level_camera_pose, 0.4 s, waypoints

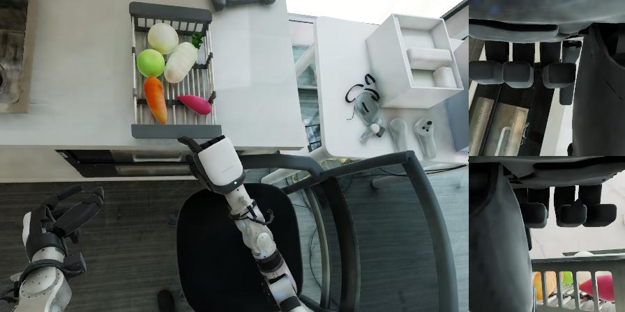R 83 759 207, -48 65 59, 41 76 -50, 48, tips -7 -77 197, -8 -144 207, 2 -82 117, 27 -85 124, 49 -87 125. L -121 717 95, 38 32 87, 79 -60 -13, 46, tips -32 -72 206, -31 -131 211, -24 -74 121, -47 -79 116, -69 -87 113. Camera 845, 25 94 24, 97 -26 0
R521690302452565559541576450048t500500500i500500500m500500500r500500500l500500500 L470679274538532587579440487046t500500500i500500500m500500500r500500500l500500500

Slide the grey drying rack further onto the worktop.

R527680293450560563538580454054t500499500 L470679274538532587579440487054t500499500i500501500
